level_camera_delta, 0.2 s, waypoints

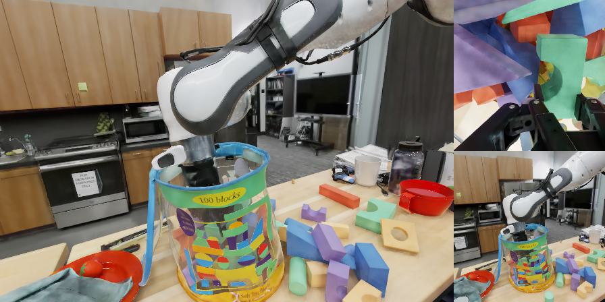R -43 292 405, 17 98 -11, 84 -21 -51, 32. Camera 437, -2 27 96, 100 7 0

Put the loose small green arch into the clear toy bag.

R501500496501499501519
